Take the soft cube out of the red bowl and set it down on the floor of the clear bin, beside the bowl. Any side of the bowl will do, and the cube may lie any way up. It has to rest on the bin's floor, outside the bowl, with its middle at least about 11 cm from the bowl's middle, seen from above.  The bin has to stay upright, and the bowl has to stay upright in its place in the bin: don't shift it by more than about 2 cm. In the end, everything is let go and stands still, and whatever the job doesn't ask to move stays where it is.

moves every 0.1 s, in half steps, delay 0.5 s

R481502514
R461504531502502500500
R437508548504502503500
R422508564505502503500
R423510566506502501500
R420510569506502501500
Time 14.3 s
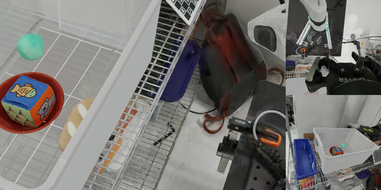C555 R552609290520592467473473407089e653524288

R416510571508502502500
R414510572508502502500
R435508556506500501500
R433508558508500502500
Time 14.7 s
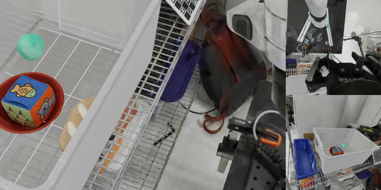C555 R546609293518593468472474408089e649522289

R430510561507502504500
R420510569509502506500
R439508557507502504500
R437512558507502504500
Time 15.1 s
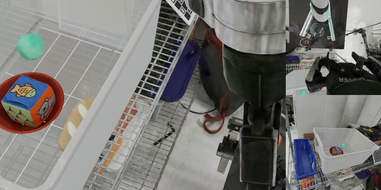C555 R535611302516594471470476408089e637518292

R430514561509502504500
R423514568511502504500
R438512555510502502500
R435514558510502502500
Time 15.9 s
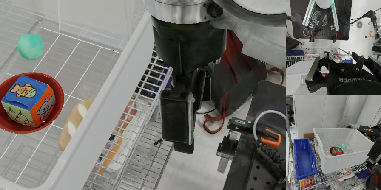C555 R516615317511597477467481407089e618515297

R431518559511506504500
R423520568511508504500
R440516555510506502500
R437520558510508502500
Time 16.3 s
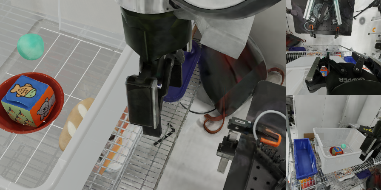C555 R507617324508598480466484407089e610515299

R430522561512508502500
R421524565513508505500
R438520553510506502500
R436524554510508502500
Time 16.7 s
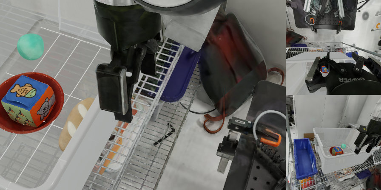C555 R498619331506599484465487407089e602517302

R433526560509508504500
R423528566511508504500
R440522555510506502500
R438528555510506502500
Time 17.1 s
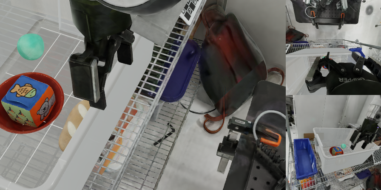C555 R489622338503599488463490408089e594519305

R431530557511508504500
R424534564511508504500
R440528553510506502500
R438534555510506502500
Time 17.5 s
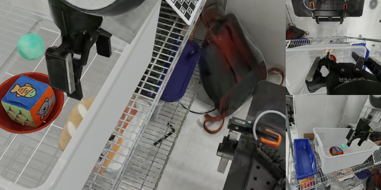C555 R481626344501600491461492408089e586522308

R435538558510506502500
R426542562509508504500
R442534551507506504500
R440540553508506502500
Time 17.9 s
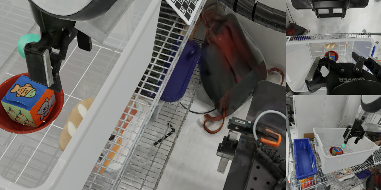C555 R472630351499600495459495409089e579526310

R438544555508506502500
R431550559509506504500
R443542550508504502500
R443550550506504501500
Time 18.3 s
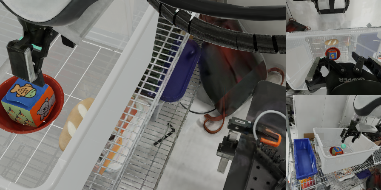C555 R464635357497600498457497410089e571532313

R443554550
R436562554
R450548545
R451558541
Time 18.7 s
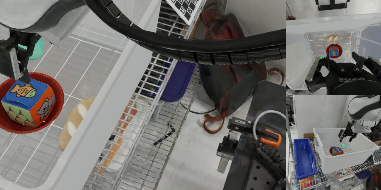C555 R458640362496600500456498410089e565537316

R454564537
R456562534
R461564531
R466558528
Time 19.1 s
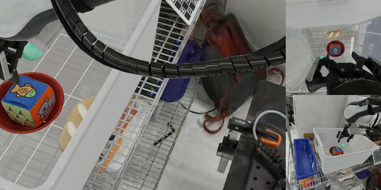C555 R450649369495600501455499411089e557547319

R471550523
R474540519
R479532514
R483526511
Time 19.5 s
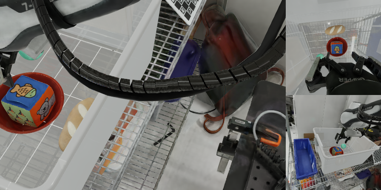C555 R445657373495600502455500411089e552555322

R488522508
R491520506
R493520505
R493520505
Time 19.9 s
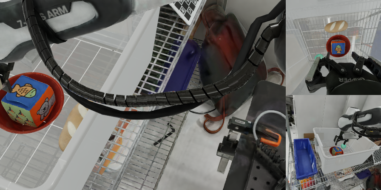C555 R441666376496600503455501411089e548564325

R493516505
R493512503
R495506503
R498502502
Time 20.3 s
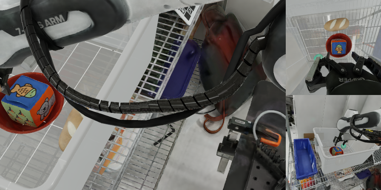C555 R440669377495600503455501411089e547568325

hold
hold
hold
hold
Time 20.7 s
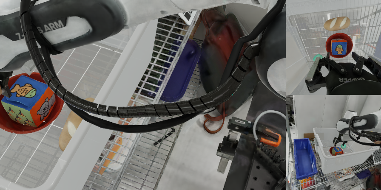C555 R439671377496600503455501411089e546570326

hold
hold
hold
hold
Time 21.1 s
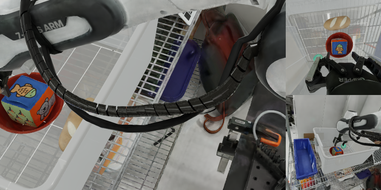C555 R439671378495600503454501411089e546570326

hold
hold
R498516500
R496532499500496500500
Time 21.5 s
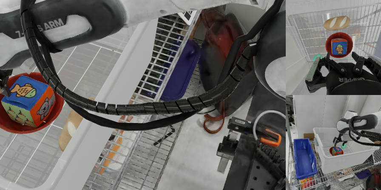C555 R439672378495600503454500411089e546571326

R494554499
R492568500500494500500
R489554504
R486552507
R484544509
R484536509501496504500
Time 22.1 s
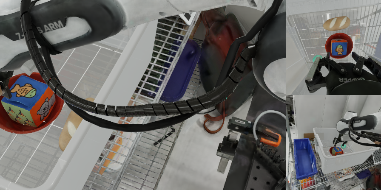C555 R439674377496600502454500411089e546572327

R484532509501496504500
R484530509503498507500
R484528507503498505500
R487520505503498505500
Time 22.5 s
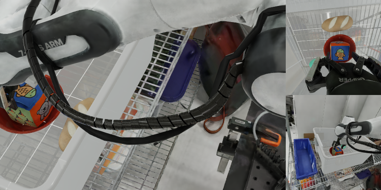C555 R440682376498600501456500410089e544578327

R485518505503498507500
R487518505503498507500
R487518505503498507500
R487514505
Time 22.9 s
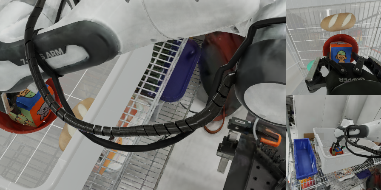C555 R439687377499600501456500410089e543582328

R486510507
R489506506501498504460
R489502506501498504460
R493500505501498504460
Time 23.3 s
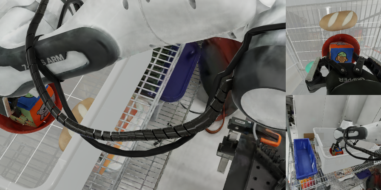C555 R439690377499600501456500410089e543584328

R496500501501498504460
R498502502501498504460
R498502502501498504460
R500502502502500502460
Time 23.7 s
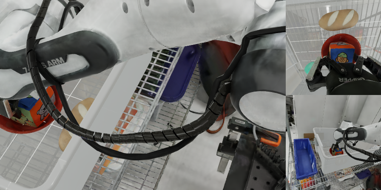C555 R439691377498600501456500410085e543585328

hold
hold
R500480500
R502456498
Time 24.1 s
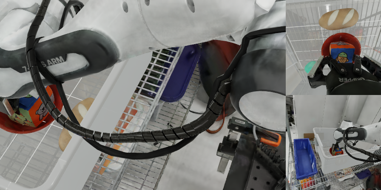C555 R438691377498600501457500410073e543586328

R509420504
R517386508
R543376529
R572380547
R592414560497500493490
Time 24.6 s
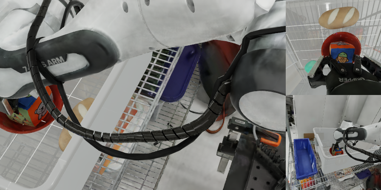C555 R438690378496600502457500410073e543585328

R603446564498500491490
R599470555496500491490
R592488551497498493490
R585494552
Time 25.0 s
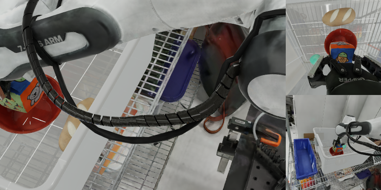C555 R436678381493600503457500410073e545578329

R577496551
R572510549
R568526549
R557530540
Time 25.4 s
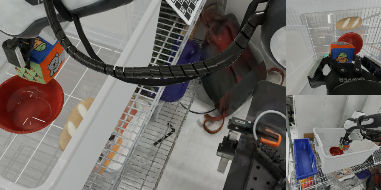C555 R448670393495600502456500410073e550568332

R543544527
R529550518
R518552512
R509552506
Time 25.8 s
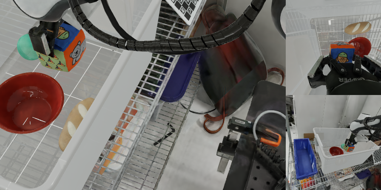C555 R458672402496600502457500410073e553565336

R503544505
R501534504
R499526506
R497516505
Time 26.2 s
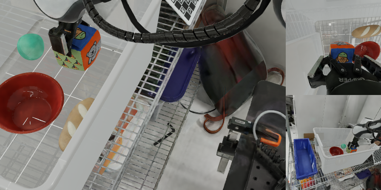C555 R464679406496600501457499410073e554566339

R494512507
R494512507
R494514507
R493516507
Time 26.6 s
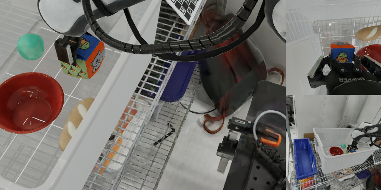C555 R466686406496600501457500410073e554569339

R492512509
R492506509
R490500508
R490496508
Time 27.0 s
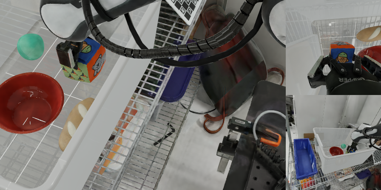C555 R466689406497600501457500410073e553571340

R490496508
R490498508
R493498507
R497500505
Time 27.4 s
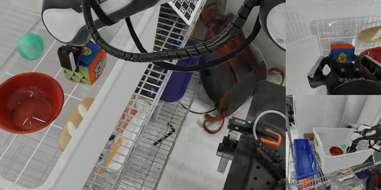C555 R466691406497600501457500410073e553572340

hold
hold
hold
hold
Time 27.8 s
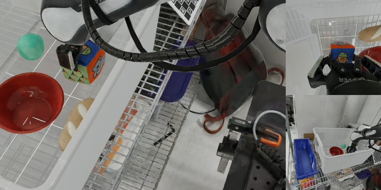C555 R465691407496600502457500410073e553572340

hold
R503498496
R503498496
R503498496
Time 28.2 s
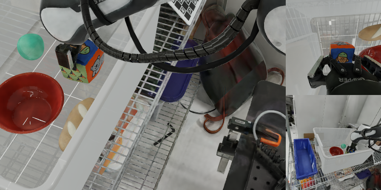C555 R465691407496600502457500410073e553573340

R503498496
R503498496
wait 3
R500498498500500500516
R500498498500500500516
R500496500500500500516
R500496500500500500509
R502480498
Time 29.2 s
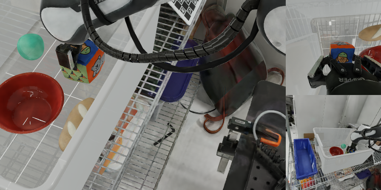C555 R465691407496600502457500410073e553573340

R504462499
R507436497
R509416494
R514404491
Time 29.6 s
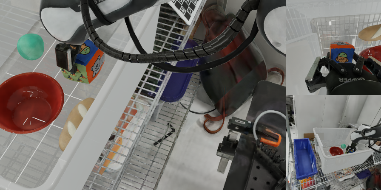C555 R465691407496600502457500410089e553573340

R519402488
R521412486
R523422486
R523438486
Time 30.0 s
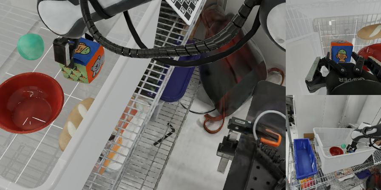C555 R464688408496600502457500410089e553572340

R523450488
R520470490
R516488491
R514498491
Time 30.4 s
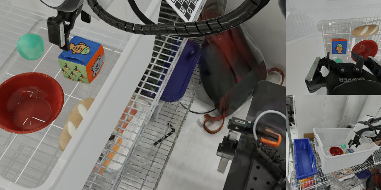C555 R464671408495600502457500410089e556563338

R514504493
R511504494
R511502496
R509500498
